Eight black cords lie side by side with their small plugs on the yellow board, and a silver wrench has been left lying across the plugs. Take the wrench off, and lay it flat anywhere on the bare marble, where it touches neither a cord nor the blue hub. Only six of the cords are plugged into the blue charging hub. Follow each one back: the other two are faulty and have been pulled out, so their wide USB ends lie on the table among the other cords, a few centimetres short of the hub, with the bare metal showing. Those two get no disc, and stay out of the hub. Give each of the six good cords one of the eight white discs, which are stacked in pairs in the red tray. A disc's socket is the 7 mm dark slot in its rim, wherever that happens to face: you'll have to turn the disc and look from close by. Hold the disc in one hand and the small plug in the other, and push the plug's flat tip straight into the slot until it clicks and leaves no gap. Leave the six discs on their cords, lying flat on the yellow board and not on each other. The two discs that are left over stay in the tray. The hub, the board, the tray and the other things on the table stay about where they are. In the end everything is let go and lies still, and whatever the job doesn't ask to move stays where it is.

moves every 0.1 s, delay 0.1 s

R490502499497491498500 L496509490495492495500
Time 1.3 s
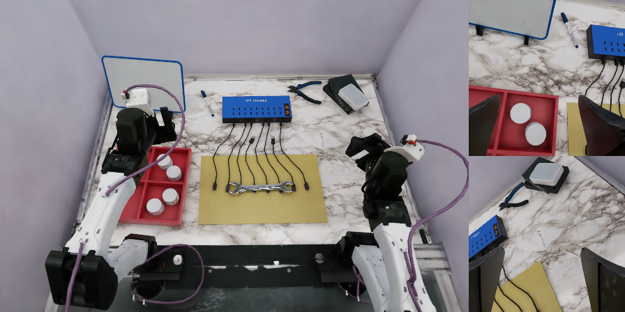C561 R599686360534522592582541460087 L444681379501540592599486505087

R480504498494482496500 L493519481490483490500
R464513495488467492494 L489529465484469483495
R452518493484455489494 L486535453480459477495
R445517491483448488490 L485539445477452474492
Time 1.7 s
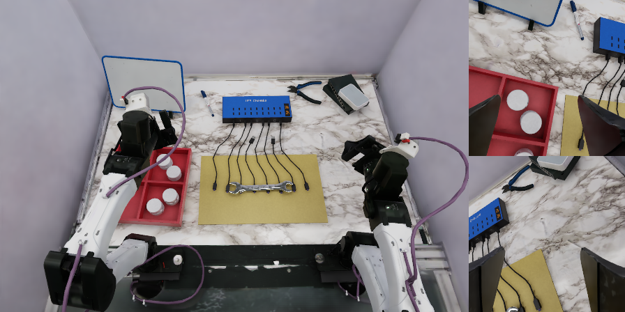C561 R594690359519529594589536471084 L444686374493549587596479519084

R441514490483444487494 L483543442474448473495
R440510490485442487491 L483543442473446472492
R439508489486441487494 L483539444473445472495
R442508490487442486491 L485539443473445473493
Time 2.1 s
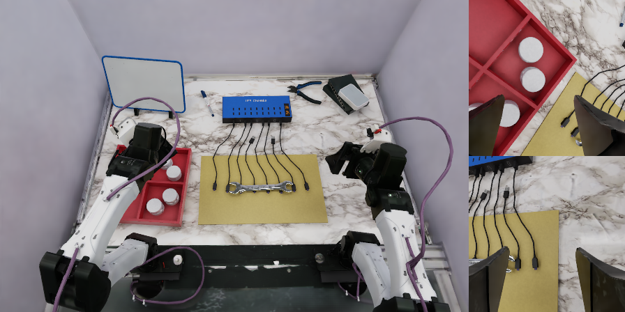C561 R580698357479549585596525510074 L441700358476574563571470563076

R444508490489443485494 L488540441472446474500
R449509492495445481491 L490537445474450475493
R452510492500445478494 L493536448476454475495
R452510491503444477491 L493536456482466482495
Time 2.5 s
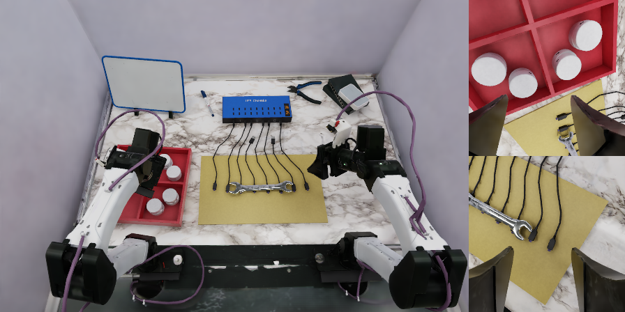C561 R564705354449567554581518555064 L437711344473592530526477594068

R453509492504444477494 L494535463488477488500
R455511492503445477491 L498527473493488494500
R457512492503445477494 L499518481496494497500
R457512496503449479491 L499507493500497499500
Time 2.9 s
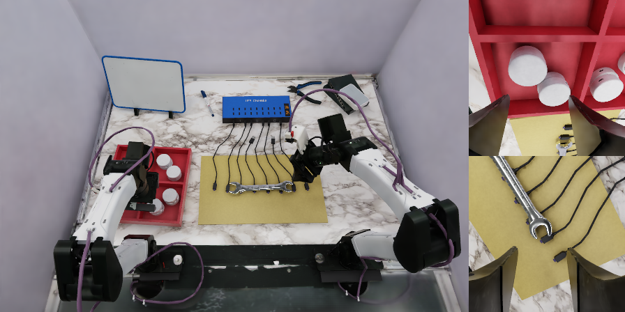C561 R549710352442579521542506591054 L435722333479597511502490599065

R456512500504452481494 L499502497
R458517502504469488500 L499500498
R460522501503485494500 L498500497
R474517499502495498500 L498500497
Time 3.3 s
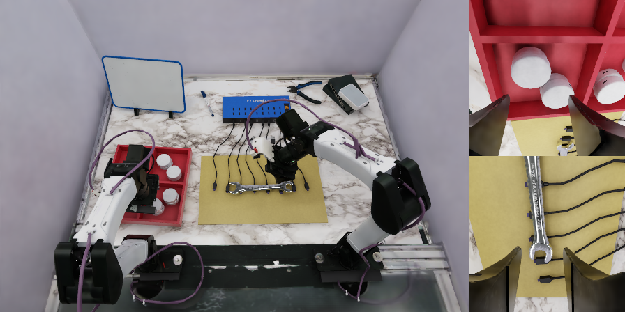C561 R534717351452588498500502600047 L435723333480597511501489599065

R481510501502498500500 L499500497
R491505502 L499500497
R495503500 L499500497
R497502499 L499500497
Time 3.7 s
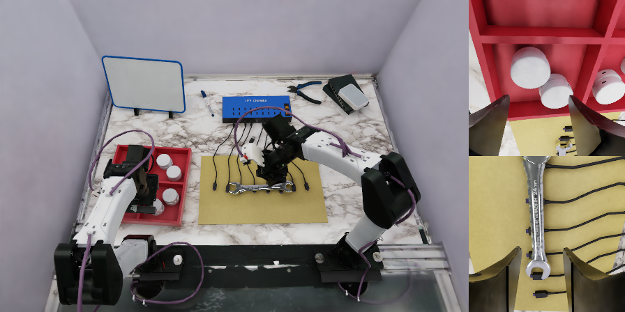C561 R529721351453588498496500600047 L435723333480597512500488599065

R498501498 L499501497
R498501497 L500501497
R498501497 L500501497
R499501497 L500501497
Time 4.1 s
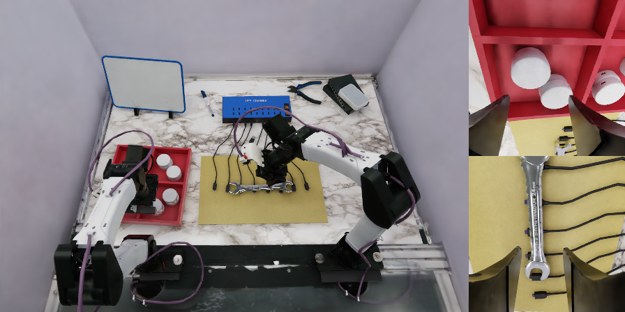C561 R529721352453588498496500600047 L435723333479597512499488599065

L500500498
hold
hold
hold
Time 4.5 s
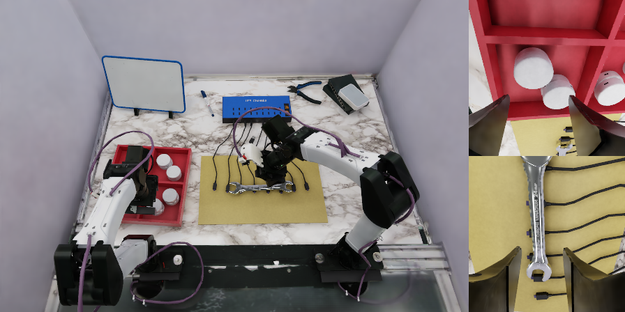C561 R528721351453588498496500600047 L435723332479597510499489599065

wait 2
R491511500501501500500 L494501500499499503500
R482522501502501501500 L488503499497499507500
R480537498 L490504499497499506500
R484546497501500501500 L492506500496499505500
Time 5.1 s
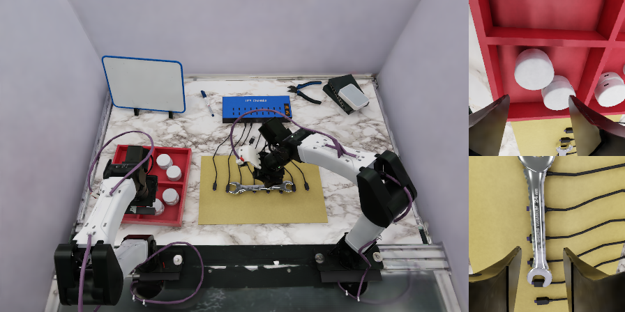C561 R526724350453588498496501600047 L434723332478597510499490599065

R492535499500501501500 L495511501494500503500
R496521503501501501500 L495515502492500503500
R496506506502501502500 L496519503491500503500
R497500506503501502500 L496519505492500503500
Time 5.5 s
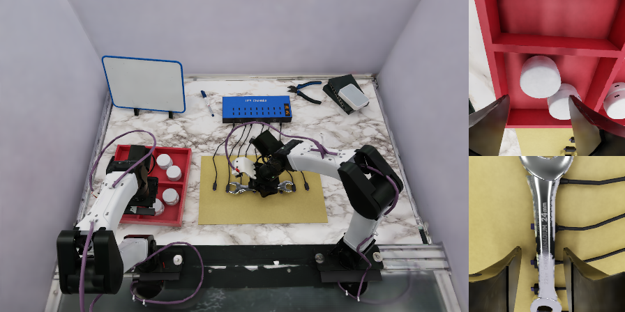C561 R524736348455589495496503600047 L433726330477597501499499600065

R498500504 L496514506495500503500
R499500503 L496509505497500503500
L496504505
L496502506
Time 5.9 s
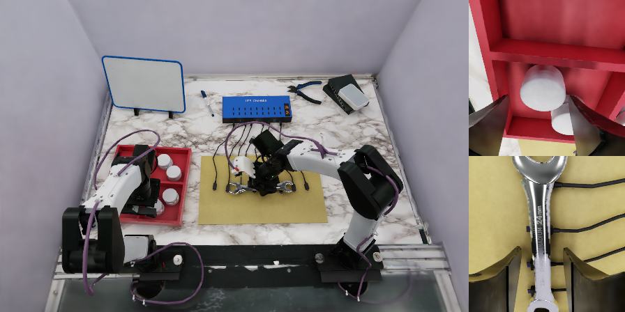C561 R524736349454589497496502600047 L433731330477597493499507600065

L496501506
L496501505
L496500505
L496500505
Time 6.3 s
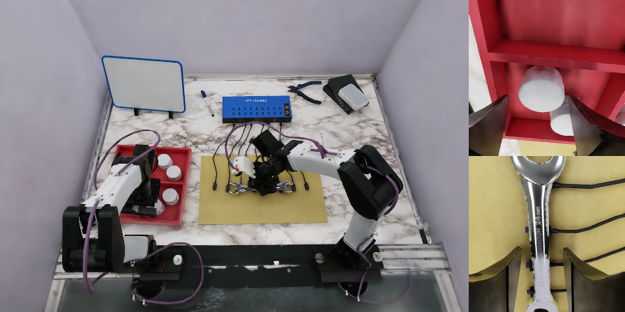C561 R524736349454589497497501600047 L433731330476597493499507600065

L497500504
L498500504
L499499503
L500499502
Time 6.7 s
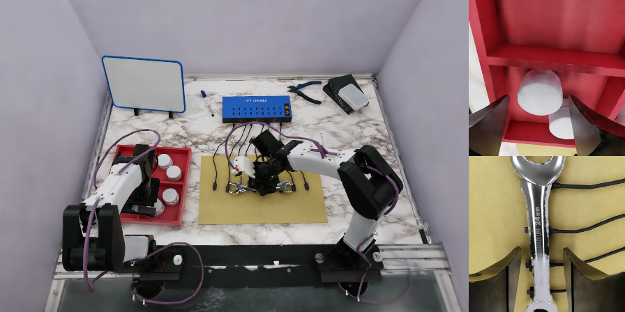C561 R524736349454589497497501600047 L432731331474596493498507600065

hold
hold
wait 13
R501500500500500500461 L500500500500500499471
R501500500500500500461 L500500500500500499471
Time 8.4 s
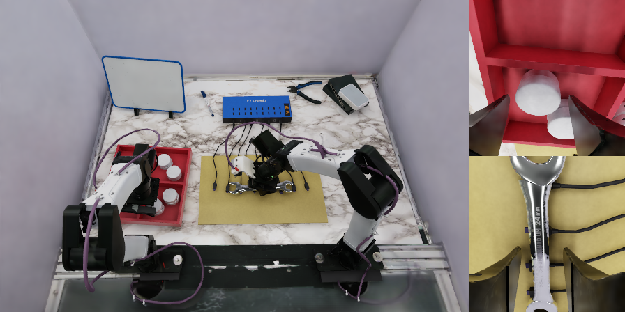C561 R524736349454589497497501600041 L432731331474596494498506600061

R500500500500500500472 L500500500500500499479
R500500500500499501490 L501500500500501499489
R500500500500499501490 L501500500500501499489
R500500500500499500490 L501500500500501499489
R499489499 L501489498
R499479500501499501490 L501478496
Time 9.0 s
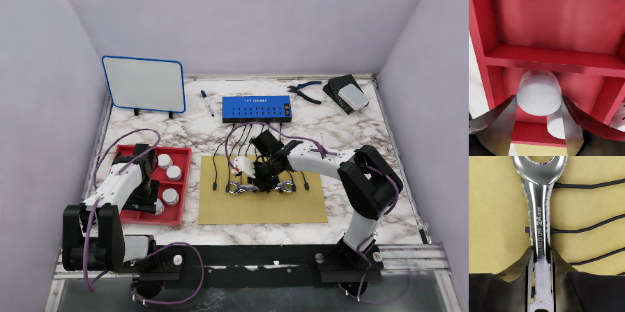C561 R524736349454589497497501600019 L432731331474596494498506600048

R505466505501504501490 L508464499500511499490
R510453510502508502490 L516456497500521499490
R522457516503520503490 L536469495499543499490
R534467521504531504490 L553485493498561499490
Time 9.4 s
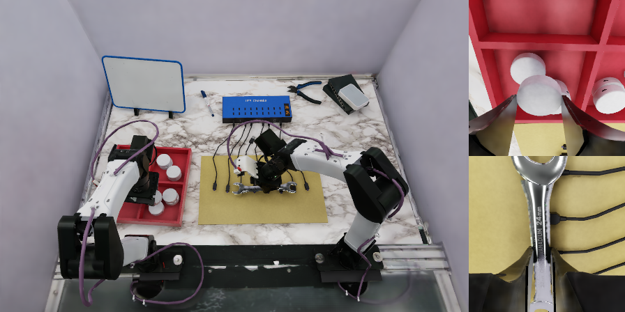C561 R527732347456590497500503600019 L435721336475597503508499600048

R546480520503537503490 L563500489495572500490
R554494513501539501490 L565505491495575501490
R554498513500539500490 L564505494496576501490
R552495517502539501490 L565503499498576500490
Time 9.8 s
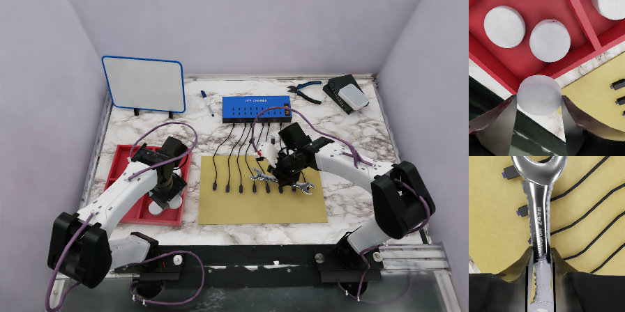C561 R542727350457590512533503594019 L454719332482597515570502571048

R550492520504539502490 L566501501499576498490
R551491522506538502490 L567501502500576498490
R551492521506538502490 L570503502500572497490
R552493521505538501490 L573506501501568497490
